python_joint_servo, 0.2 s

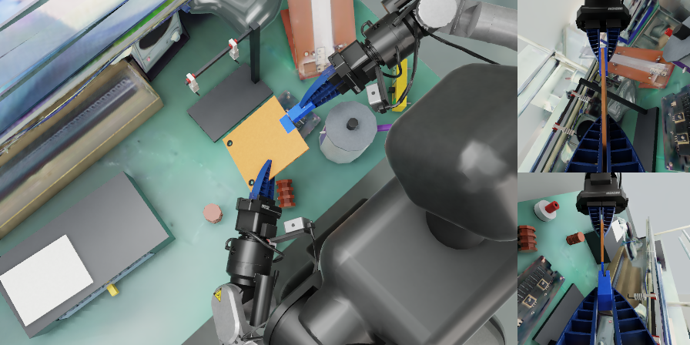R joints -6 -59 16 -116 -114 51 125, 301 -78 268, 13 91 -39, 38 32 87, 16. L joints 24 38 -24 -113 -29 -34 108, 262 62 231, 60 -80 3, -39 -32 -86, 4. Camera 124 212 1202, 14 -13 -98, -67 -74 0
right.servo_j([-0.106, -1.027, 0.277, -2.028, -1.997, 0.898, 2.178])
right.gripper.move(0.016)
left.servo_j([0.420, 0.656, -0.414, -1.970, -0.515, -0.602, 1.885])
left.gripper.move(0.004)

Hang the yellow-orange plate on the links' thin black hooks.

right.servo_j([-0.111, -1.022, 0.297, -2.035, -1.973, 0.879, 2.197])
right.gripper.move(0.000)
left.gripper.move(0.000)
